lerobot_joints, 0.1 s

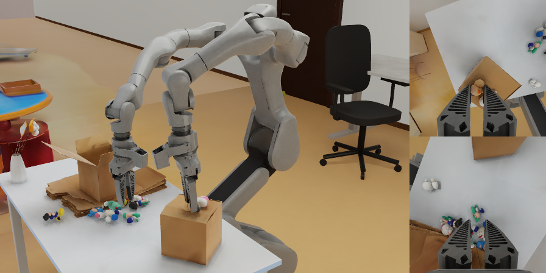R joints 23 1 -132 -52 38 -12 59, 430 -14 84, 0 0 -100, 87 48 0, 42. L joints -50 29 153 -72 -140 66 6, 353 313 188, -9 6 -99, -24 -97 -3, 38. Base. Camera 1038 1453 897, -51 -79 -34, -84 54 0
{"right_j1.pos": 22.8, "right_j2.pos": 0.7, "right_j3.pos": -132.3, "right_j4.pos": -52.0, "right_j5.pos": 38.3, "right_j6.pos": -12.2, "right_j7.pos": 59.2, "right_grip.pos": 35, "left_j1.pos": -49.9, "left_j2.pos": 28.5, "left_j3.pos": 152.8, "left_j4.pos": -72.2, "left_j5.pos": -140.4, "left_j6.pos": 66.0, "left_j7.pos": 6.0, "left_grip.pos": 32, "forward.pos": 0.0, "left.pos": 0.0, "turn_left.pos": 0.0}

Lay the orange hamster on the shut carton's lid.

{"right_j1.pos": 22.8, "right_j2.pos": 0.7, "right_j3.pos": -132.3, "right_j4.pos": -52.1, "right_j5.pos": 38.3, "right_j6.pos": -12.2, "right_j7.pos": 59.2, "right_grip.pos": 35, "left_j1.pos": -49.9, "left_j2.pos": 28.5, "left_j3.pos": 152.8, "left_j4.pos": -72.2, "left_j5.pos": -140.6, "left_j6.pos": 65.9, "left_j7.pos": 5.9, "left_grip.pos": 28, "forward.pos": 0.0, "left.pos": 0.0, "turn_left.pos": 0.0}
